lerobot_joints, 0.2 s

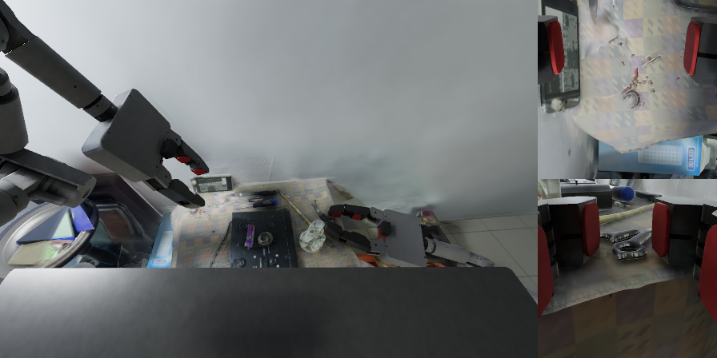R joints 94 -54 62 51 -35 78 -133, 430 -235 21, 34 94 -5, 94 -34 0, 51. L joints -154 -79 126 -113 -74 124 6, 476 212 161, 8 -31 -95, -100 -3 -8, 106. Torso joints 386. Base. Head 0 52. Camera 139 -1 638, 61 -1 -79, -1 -100 1
{"right_j1.pos": 93.7, "right_j2.pos": -53.7, "right_j3.pos": 62.4, "right_j4.pos": 51.1, "right_j5.pos": -34.7, "right_j6.pos": 78.3, "right_j7.pos": -133.0, "right_grip.pos": 48, "left_j1.pos": -154.1, "left_j2.pos": -79.0, "left_j3.pos": 126.1, "left_j4.pos": -112.9, "left_j5.pos": -74.1, "left_j6.pos": 123.9, "left_j7.pos": 5.7, "left_grip.pos": 100, "t1.pos": 386.4, "forward.pos": 0.0, "left.pos": 0.0, "turn_left.pos": 0.0, "pan.pos": 0.0, "tilt.pos": 51.9}

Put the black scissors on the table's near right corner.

{"right_j1.pos": 93.8, "right_j2.pos": -53.7, "right_j3.pos": 62.4, "right_j4.pos": 51.1, "right_j5.pos": -34.8, "right_j6.pos": 78.2, "right_j7.pos": -133.1, "right_grip.pos": 42, "left_j1.pos": -154.1, "left_j2.pos": -79.0, "left_j3.pos": 126.1, "left_j4.pos": -112.9, "left_j5.pos": -74.1, "left_j6.pos": 123.9, "left_j7.pos": 5.7, "left_grip.pos": 100, "t1.pos": 386.4, "forward.pos": 0.0, "left.pos": 0.0, "turn_left.pos": 0.0, "pan.pos": 0.0, "tilt.pos": 51.8}
